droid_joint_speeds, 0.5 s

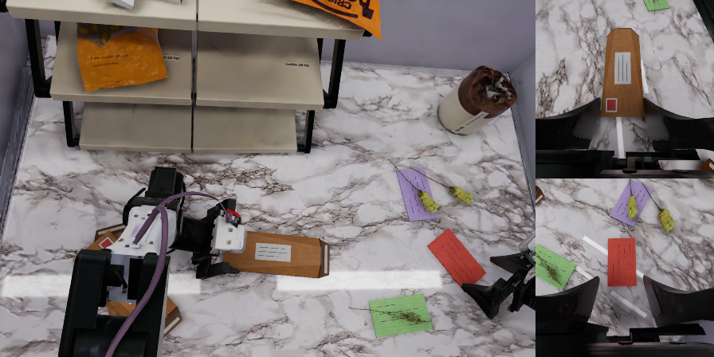R joints -36 78 29 -16 -51 -59, 263 -352 48, 67 48 -57, 58 -82 0, 87. L joints -5 118 62 -34 67 90, 315 138 18, -9 -91 -40, -99 10 0, 80. Camera 144 210 858, 35 -15 -92, -3 -99 15

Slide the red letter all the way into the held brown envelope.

[-0.01, 0.11, -0.07, 0.14, -0.01, -0.01, 0.15, 0.00, 0.00, 0.00, 0.00, 0.00, 0.00, 0.36]
